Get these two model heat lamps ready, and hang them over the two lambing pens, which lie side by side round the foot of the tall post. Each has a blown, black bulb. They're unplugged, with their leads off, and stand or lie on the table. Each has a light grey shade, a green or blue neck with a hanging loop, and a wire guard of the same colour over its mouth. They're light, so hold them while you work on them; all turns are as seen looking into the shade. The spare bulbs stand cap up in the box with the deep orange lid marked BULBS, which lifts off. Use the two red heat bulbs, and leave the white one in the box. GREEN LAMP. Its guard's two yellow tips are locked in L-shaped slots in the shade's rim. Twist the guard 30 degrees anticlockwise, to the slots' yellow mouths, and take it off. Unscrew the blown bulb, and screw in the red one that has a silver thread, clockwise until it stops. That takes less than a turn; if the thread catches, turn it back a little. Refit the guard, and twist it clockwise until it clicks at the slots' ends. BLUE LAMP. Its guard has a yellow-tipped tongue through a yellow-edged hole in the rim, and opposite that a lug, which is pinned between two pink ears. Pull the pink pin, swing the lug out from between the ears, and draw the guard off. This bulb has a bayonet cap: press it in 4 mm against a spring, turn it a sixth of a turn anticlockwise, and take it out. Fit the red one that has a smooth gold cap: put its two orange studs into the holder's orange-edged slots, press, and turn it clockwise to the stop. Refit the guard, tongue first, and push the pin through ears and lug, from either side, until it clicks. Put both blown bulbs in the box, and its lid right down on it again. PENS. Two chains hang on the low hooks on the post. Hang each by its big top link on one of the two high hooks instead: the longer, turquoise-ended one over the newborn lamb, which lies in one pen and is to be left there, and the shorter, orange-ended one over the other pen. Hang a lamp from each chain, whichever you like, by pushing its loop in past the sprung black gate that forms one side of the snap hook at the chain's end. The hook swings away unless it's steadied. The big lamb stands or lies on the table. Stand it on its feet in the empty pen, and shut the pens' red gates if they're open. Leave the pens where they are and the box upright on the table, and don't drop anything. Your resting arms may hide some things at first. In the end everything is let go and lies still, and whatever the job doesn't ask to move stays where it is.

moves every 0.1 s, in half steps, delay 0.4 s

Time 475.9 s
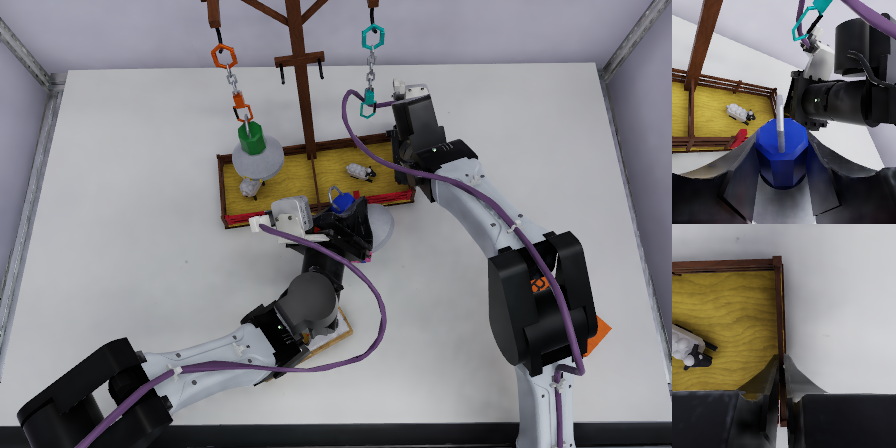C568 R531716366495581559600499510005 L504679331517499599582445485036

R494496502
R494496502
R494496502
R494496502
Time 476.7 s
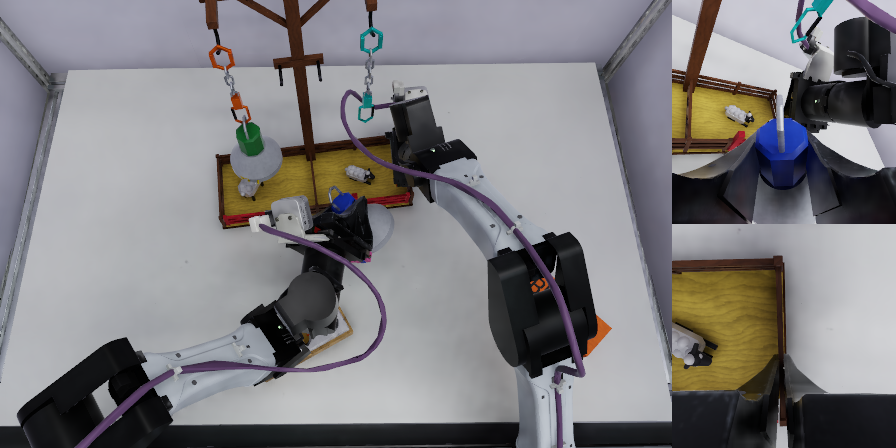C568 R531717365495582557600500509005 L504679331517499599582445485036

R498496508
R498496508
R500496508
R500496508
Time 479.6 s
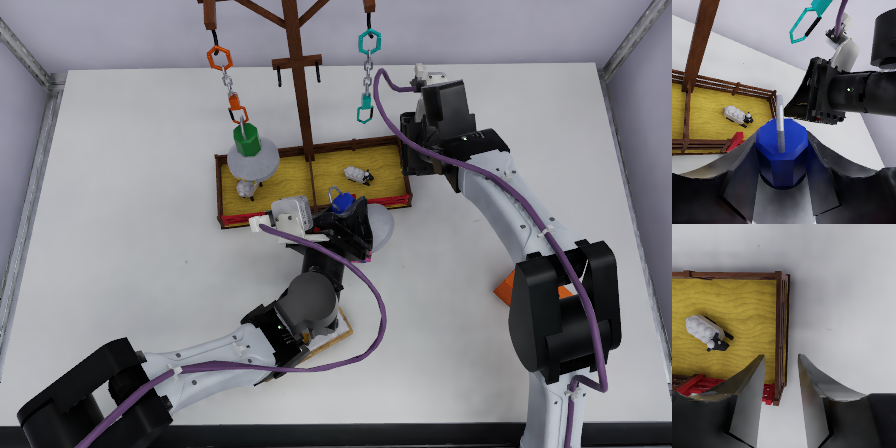C568 R532707366477579557597518514030 L504679331517499599582445485036

R480412497519450517500 L517504523502498498490
R478418493519452519500 L536508546504496496490
R475418489521450521500 L555508563508494494490
R471416488523450521500 L562496571513494489490
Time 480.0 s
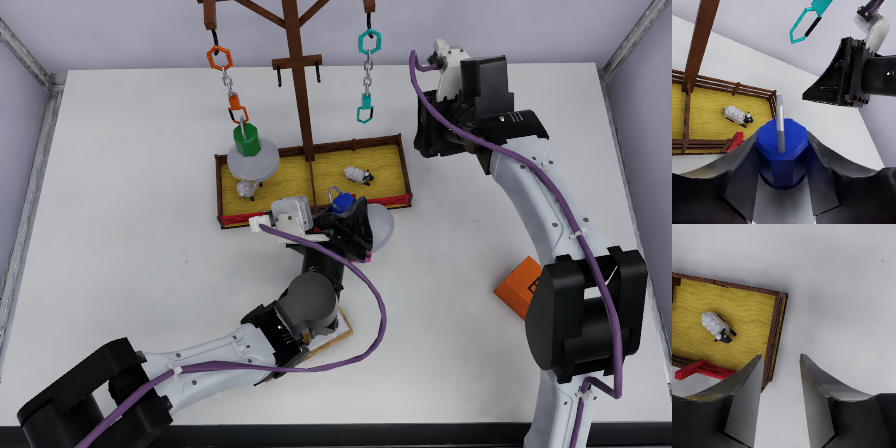C568 R536695370463572559592521531034 L504679331517499599582445485036

R469412486525448521500 L558482573515494487490
R467406484527448523500 L556472573517492485490
R465410484531446524500 L554470575515492485490
R467420482531444524500 L552474573515492487490
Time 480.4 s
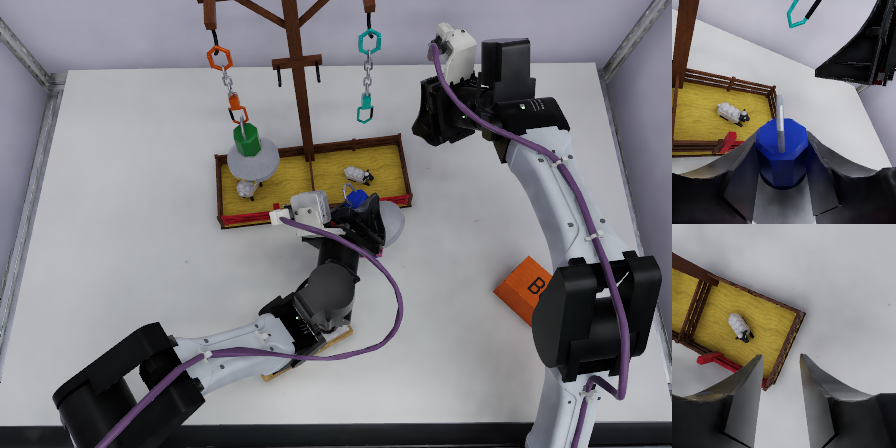C568 R533685371446563556582524551034 L511685336517500599583447486036

R467430480531444524500 L542480572513494489490
R467436482533442526500 L532484572510496493490
R465456478529442528500 L518486571506496494490
R465472478527442527500 L510488571
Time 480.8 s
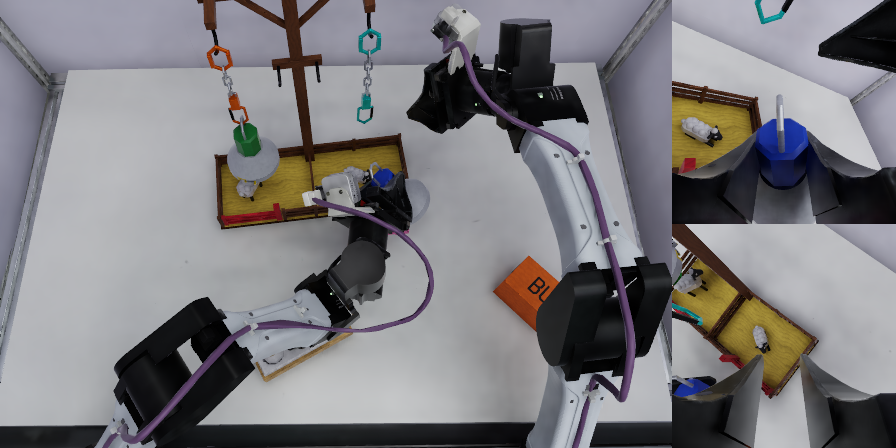C568 R529672371429549551567522571034 L521687346515495599581444485036

R467484476523444527500 L510486569
R467480474523444527500 L512490567
R474478471522448529500 L511490547
R478480467520450529500 L509492527
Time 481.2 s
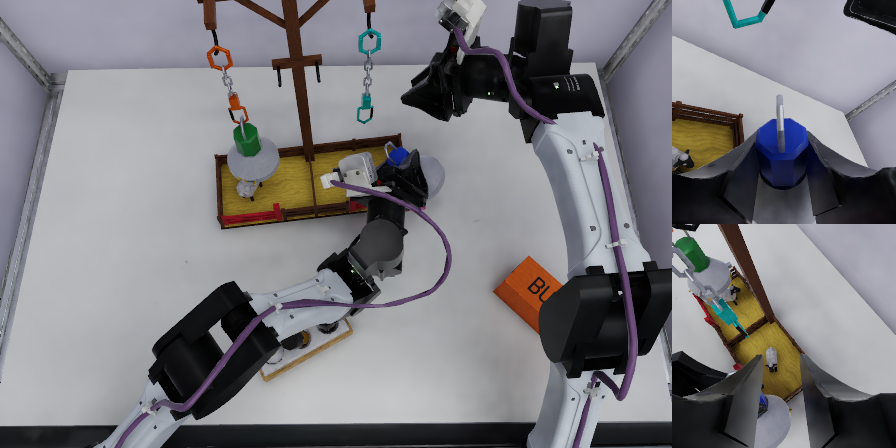C568 R524660369414532540546514588034 L526688356511491599579441486036

R488492471511462523500 L507488510
R495504482503474516500 L510480507504504498490
R500514492497484510500 L510478507504504496490
R504514494496490506500 L508476506504504496490
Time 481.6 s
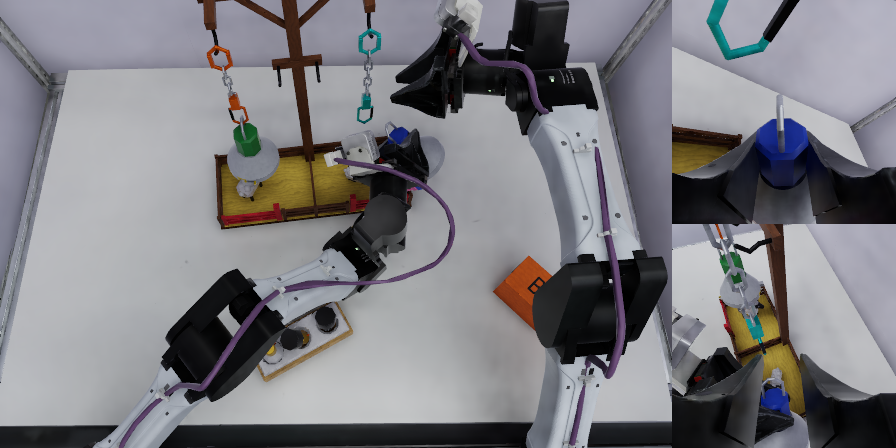C568 R519655366404518522523506597034 L527689365509490599580441487036

R506516496496492506500 L508478504504504496490
R506516496494492504500 L504484504
R506520496492494504500 L500490504
R504518498492496502500 L498494504
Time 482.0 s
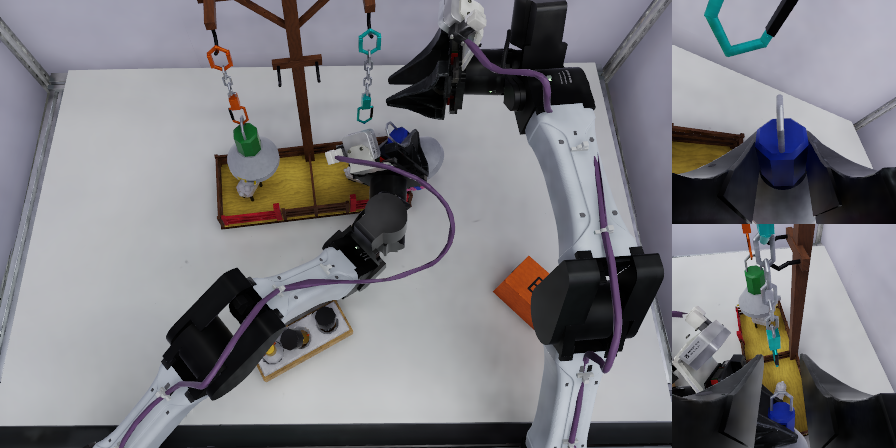C568 R517653363401511512513501599034 L527689365510491599580442486036

R502510494492498502500 L496498504
R500502494 L496498502
hold
hold
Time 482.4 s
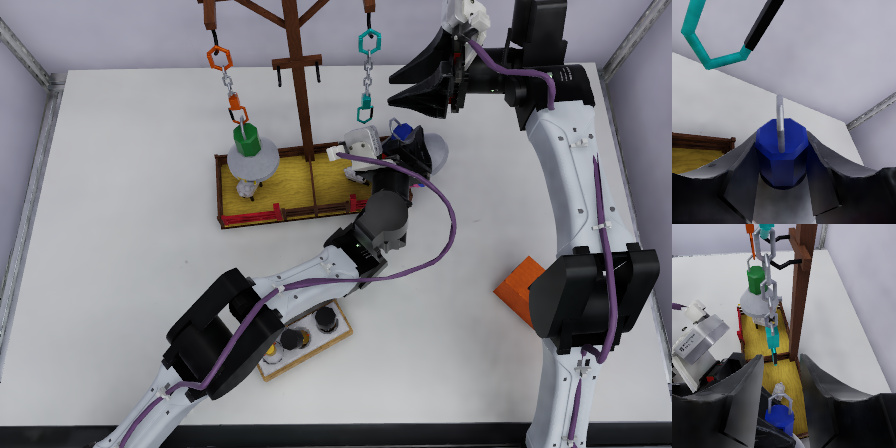C568 R518654364401510510510501600034 L529687365512489599579441484036

hold
hold
R480502497
R466504496
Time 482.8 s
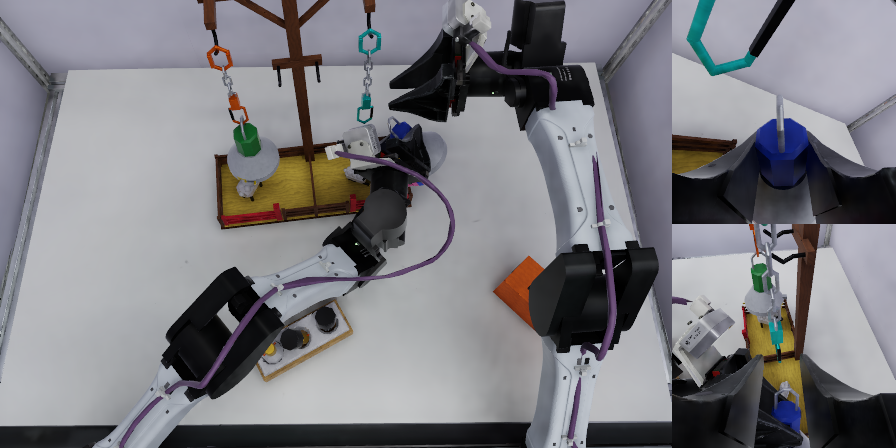C568 R518655363401509508509504600034 L528687366511489599579441484036

R456504494500502498500
R456484494506504498500
R454464494512504499500
R462454496514504499500
R470452500516506499500
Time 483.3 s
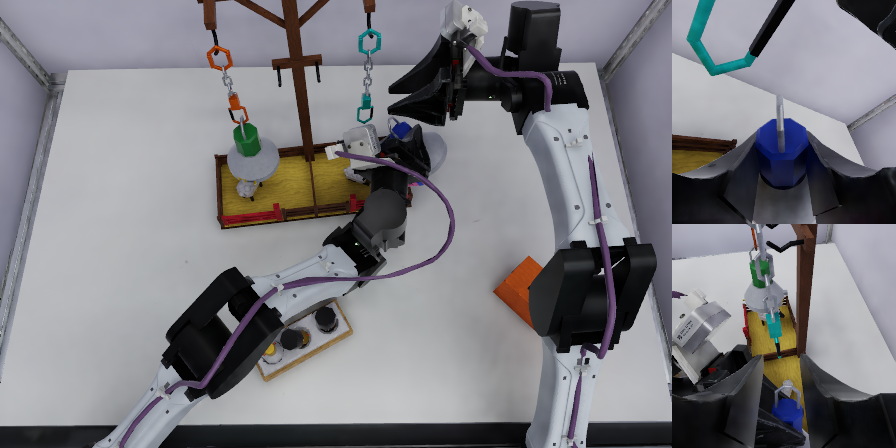C568 R518660363401509508509508599034 L528687366511489599579441484036

R472456500514506499500
R472460500512506499500
R470462498512504499500
R474462497510504499500
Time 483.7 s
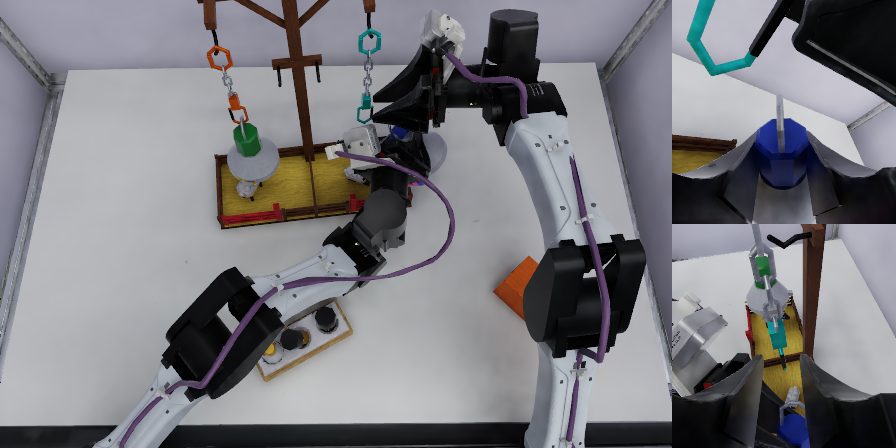C568 R512662363401510507508510599034 L528687366511489599579441484036

R480464497510504499500
R486464497510504499500
R488464497510504499500
R490464497510504499500
